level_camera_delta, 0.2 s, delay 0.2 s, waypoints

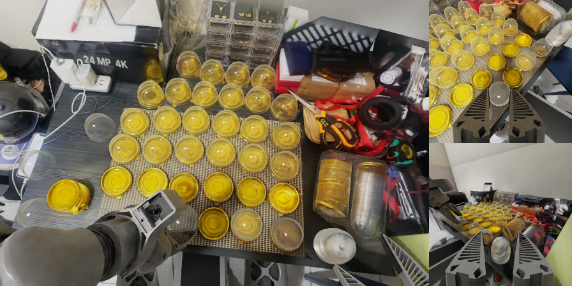R 265 500 -5, -42 38 82, 89 1 46, 91. L -59 577 64, 33 91 26, 62 0 -79, 57. Camera 611, 2 93 38, 100 -2 0

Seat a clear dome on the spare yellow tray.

R500500500500500500501 L500474500500500500501
